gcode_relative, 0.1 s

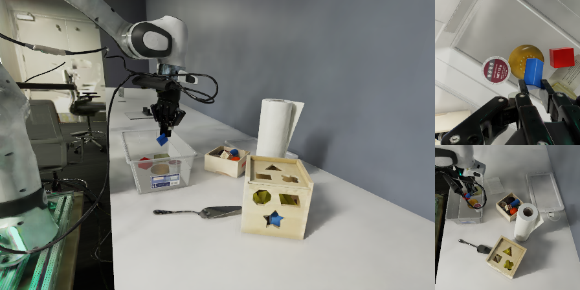R 390 95 149, -11 2 -99, -55 83 7, 21. Camera 217 -640 351, 43 85 -31, 90 -44 4

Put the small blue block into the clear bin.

G91 G1 X-9.9 Y0.5 Z-10.0 A0.3 B0.3 C-0.2 S0.5
